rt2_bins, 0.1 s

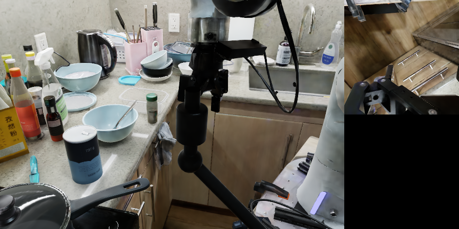R 277 167 215, -10 14 -99, 10 99 13, 88. Camera -28 641 523, 57 -67 -48, -76 -65 0

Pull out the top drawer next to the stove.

0 132 130 119 137 126 123 14
